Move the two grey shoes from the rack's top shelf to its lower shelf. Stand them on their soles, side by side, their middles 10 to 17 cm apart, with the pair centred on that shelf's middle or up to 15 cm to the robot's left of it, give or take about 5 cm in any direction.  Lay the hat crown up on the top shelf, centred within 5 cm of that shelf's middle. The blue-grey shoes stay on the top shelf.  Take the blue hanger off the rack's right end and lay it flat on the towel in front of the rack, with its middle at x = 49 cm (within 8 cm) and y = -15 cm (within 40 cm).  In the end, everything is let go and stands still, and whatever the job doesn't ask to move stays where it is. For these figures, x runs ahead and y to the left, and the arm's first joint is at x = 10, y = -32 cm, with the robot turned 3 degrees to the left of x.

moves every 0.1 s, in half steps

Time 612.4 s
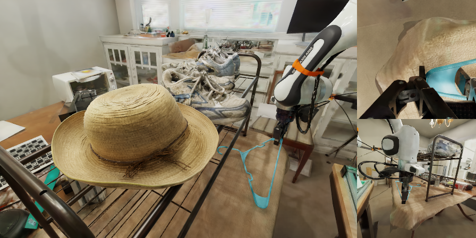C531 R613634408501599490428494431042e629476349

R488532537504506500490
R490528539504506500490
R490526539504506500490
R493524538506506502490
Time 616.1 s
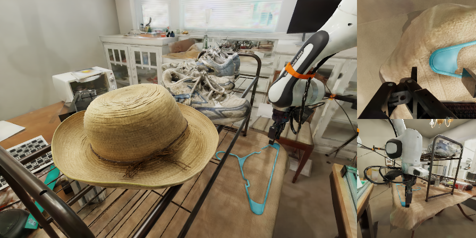C531 R611635414501600493427495432061e626478351

R497440482505484473500
R490454468510478461500
R484464457514476459500
R480466449517474459500
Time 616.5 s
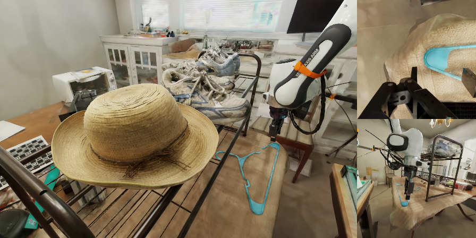C531 R609628410517598499437510423061e625474343

R483464449520474461500
R480456445523472463500
R476450440527470465500
R471444437530470471500
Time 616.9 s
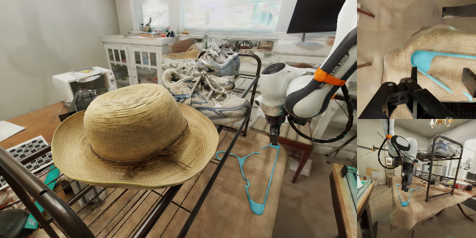C531 R605623401534593514456529415061e625471334

R470440436531470477500
R478448453525478483500
R474442451527476487500
R466436448531472489500
